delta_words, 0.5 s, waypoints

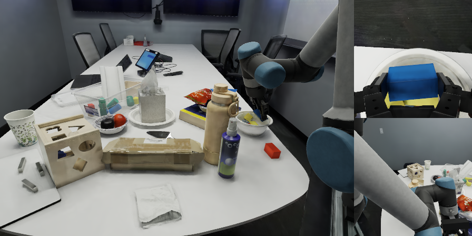R 359 354 815, 39 90 21, 14 17 -98, 56. Camera 437, 1 43 90, 100 -2 0

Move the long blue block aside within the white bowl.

R left 13 up 34 near 1 tipnear 1 ccw 1 tipleft 2 close 40
